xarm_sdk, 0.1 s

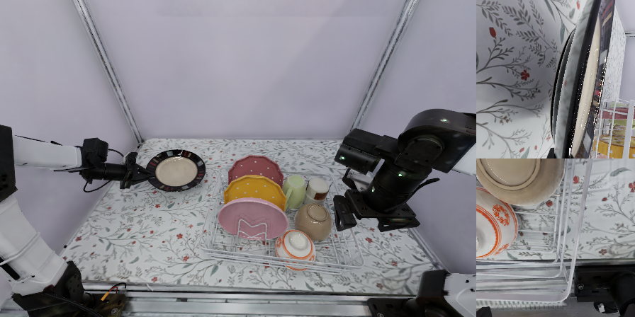R 131 -262 190, -1 -1 -100, -1 -100 1, 94. L 383 349 97, 40 -73 -55, 13 -54 83, 4. Camera -93 8 579, 77 2 -64, 2 -100 -1
right.set_servo_cartesian([131.1, -261.6, 189.7, 179.6, 0.5, -0.4])
right.set_gripper_position(850)
left.set_servo_cartesian([383.0, 349.1, 96.7, 123.4, -7.0, 24.3])
left.set_gripper_position(38)

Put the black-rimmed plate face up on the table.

left.set_servo_cartesian([413.2, 329.9, 101.4, 114.6, -3.8, 25.9])
left.set_gripper_position(0)
